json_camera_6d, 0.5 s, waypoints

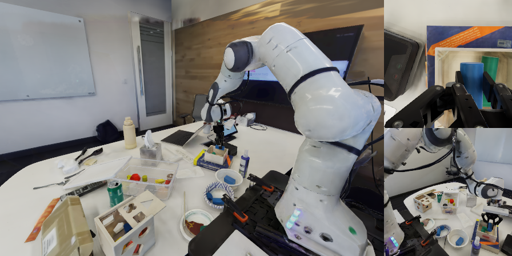R 203 129 1064, 20 93 29, -45 35 -82, 29. Camera 610, 3 -94 -34
{"arm": {"position": [0.203, 0.129, 1.064], "rotation": [0.872, -0.034, -0.488, -0.446, 0.355, -0.821], "gripper": 0.029}}

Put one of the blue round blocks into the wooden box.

{"arm": {"position": [0.213, 0.183, 1.086], "rotation": [0.874, -0.022, -0.485, -0.444, 0.366, -0.818], "gripper": 0.000}}
